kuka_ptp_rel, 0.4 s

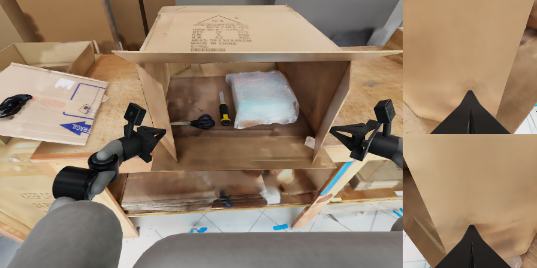R joints 40 55 47 -129 51 15 -50, 462 -306 143, 72 65 -24, 67 -74 0, 0. L joints 34 39 27 -148 32 30 -37, 468 174 133, 72 -63 -27, -66 -75 0, 0. Torso joints 704. Base. Camera 64 59 537, 70 1 -71, 0 -100 -1

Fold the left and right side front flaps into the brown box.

R: PTP_REL {A1 -6.22, A2 -0.07, A3 -11.49, A4 -4.32, A5 -2.14, A6 3.48, A7 13.45}
L: PTP_REL {A1 -9.82, A2 -0.30, A3 -16.69, A4 2.61, A5 -4.16, A6 2.21, A7 13.67}
